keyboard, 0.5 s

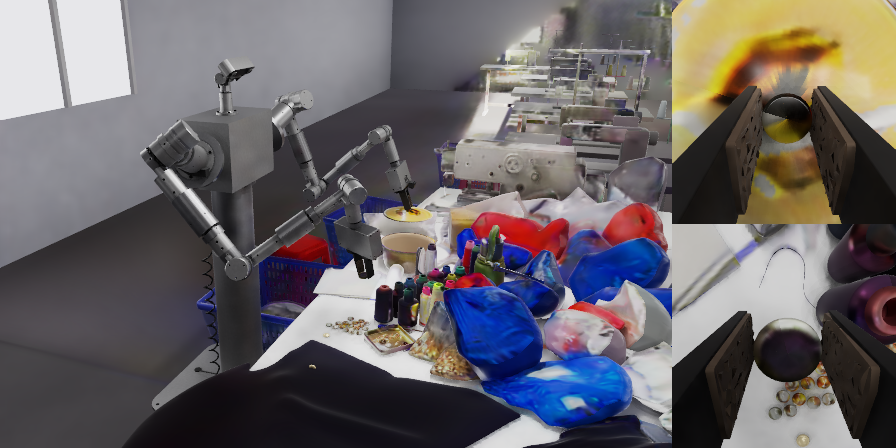R 88 743 1626, 19 97 17, 65 0 -76, 33. L 279 720 2187, 32 94 -12, -33 -1 -94, 23. Camera 887, 0 34 94, 100 0 0

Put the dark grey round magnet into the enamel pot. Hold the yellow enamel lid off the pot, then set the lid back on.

R> d57 w125 i5 q1 l7 x33 L> a1 f2 w15 x23
